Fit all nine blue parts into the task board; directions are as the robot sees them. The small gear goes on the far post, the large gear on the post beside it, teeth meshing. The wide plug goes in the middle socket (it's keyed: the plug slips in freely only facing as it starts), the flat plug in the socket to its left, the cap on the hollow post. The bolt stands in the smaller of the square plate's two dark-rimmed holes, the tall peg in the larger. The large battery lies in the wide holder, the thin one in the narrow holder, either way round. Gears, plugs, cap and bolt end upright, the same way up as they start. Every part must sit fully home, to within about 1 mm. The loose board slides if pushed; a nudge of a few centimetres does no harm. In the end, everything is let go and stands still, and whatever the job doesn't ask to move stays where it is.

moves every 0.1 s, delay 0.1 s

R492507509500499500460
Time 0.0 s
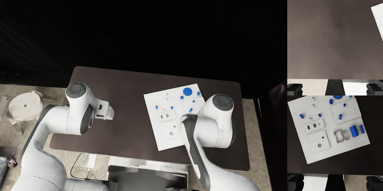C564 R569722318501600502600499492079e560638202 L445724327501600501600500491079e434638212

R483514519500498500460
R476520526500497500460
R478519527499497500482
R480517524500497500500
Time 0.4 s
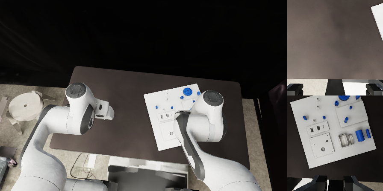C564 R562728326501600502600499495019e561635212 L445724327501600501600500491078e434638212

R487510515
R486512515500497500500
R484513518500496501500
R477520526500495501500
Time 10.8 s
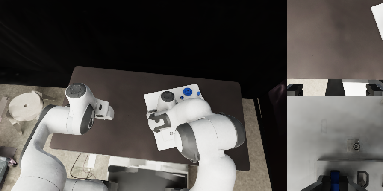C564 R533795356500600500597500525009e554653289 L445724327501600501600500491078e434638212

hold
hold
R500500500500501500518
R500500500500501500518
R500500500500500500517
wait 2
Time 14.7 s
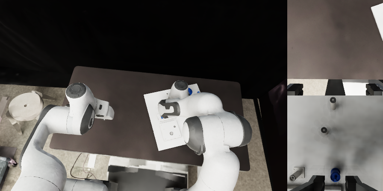C564 R550793372500600500597500524026e562657294 L445724327501600501600500491078e434638212

R500507502
R500507501
R500505500
hold
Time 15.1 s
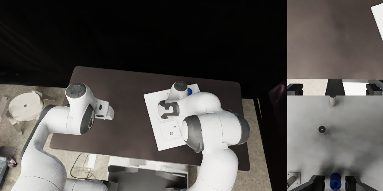C564 R550796372500600500597500524026e561659296 L445724327501600501600500491078e434638212

hold
hold
hold
hold
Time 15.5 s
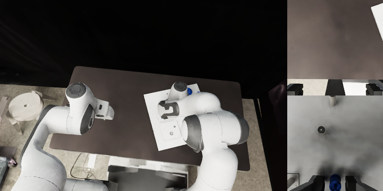C564 R550797372500600500597500524026e561659296 L445724327501600501600500491078e434638212

R500499500500500500491
R500500500501500500491
R500500500500500500486
R500500500500500500490
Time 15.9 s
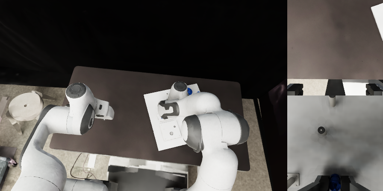C564 R550796372500600500597500524013e561659296 L445724327501600501600500491078e434638212

R500500500500500500490
R500500500500500500495
R500500500500500500495
R500500500500500500495
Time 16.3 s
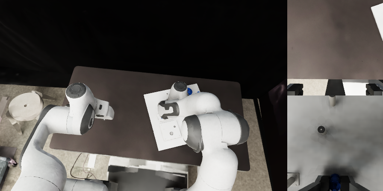C564 R550796372500600500597500524012e561659296 L445724327501600501600500491078e434638212

hold
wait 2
R499488500
R497477499
R486475495
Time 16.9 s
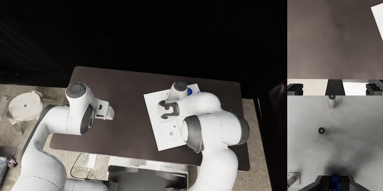C564 R550794372500600501597500524012e561658295 L445724327501600501600500491078e434638212

R478485491
R477495491
R484495494
R494494498
